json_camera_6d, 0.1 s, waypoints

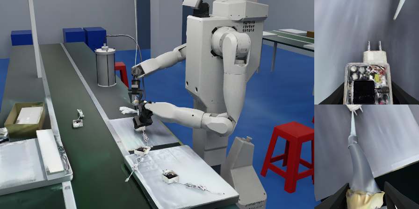R -148 -13 2334, -2 99 -17, -100 -2 1, 50. L -108 136 2136, -29 53 80, 88 -17 44, 59. Camera 893, 0 -94 -34
{"right": {"position": [-0.148, -0.013, 2.334], "rotation": [-0.006, -0.170, -0.985, -1.000, -0.016, 0.009], "gripper": 0.050}, "left": {"position": [-0.108, 0.136, 2.136], "rotation": [-0.367, -0.830, 0.419, 0.884, -0.171, 0.435], "gripper": 0.059}}

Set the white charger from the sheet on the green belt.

{"right": {"position": [-0.147, -0.016, 2.337], "rotation": [-0.006, -0.171, -0.985, -1.000, 0.004, 0.006], "gripper": 0.009}, "left": {"position": [-0.169, 0.088, 2.083], "rotation": [-0.361, -0.836, 0.413, 0.884, -0.165, 0.438], "gripper": 0.047}}
